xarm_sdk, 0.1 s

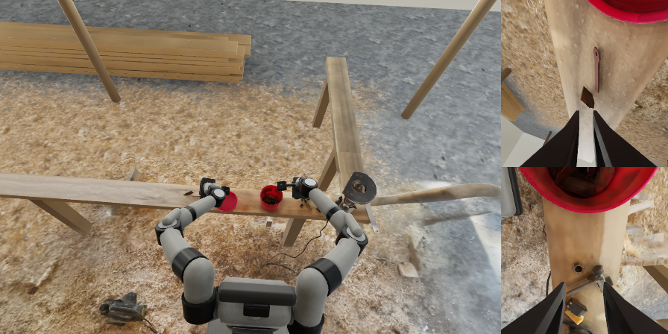R 537 -190 127, 7 4 -100, 100 2 7, 34. L 541 276 89, 28 42 -86, -95 -1 -31, 12. Camera -98 23 1357, 53 2 -85, 6 -100 2
right.set_servo_cartesian([536.7, -190.3, 126.9, 175.9, -2.4, 91.4])
right.set_gripper_position(324)
left.set_servo_cartesian([540.7, 276.4, 89.4, -160.3, 23.5, -81.2])
left.set_gripper_position(118)

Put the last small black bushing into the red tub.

right.set_servo_cartesian([529.9, -227.6, 116.9, 177.2, -2.3, 91.0])
right.set_gripper_position(334)
left.set_servo_cartesian([540.7, 276.5, 89.4, -160.3, 23.5, -81.2])
left.set_gripper_position(122)
